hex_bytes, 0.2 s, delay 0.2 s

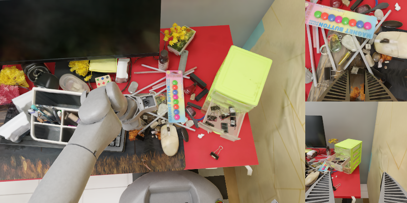R 355 591 -53, -5 38 92, 100 -2 6, 119. L -42 823 214, 22 97 11, 27 5 -96, 35. Camera 841, 0 95 32, 100 0 0

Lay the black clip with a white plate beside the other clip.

8008008008008008000247F681581480E8037FECB9
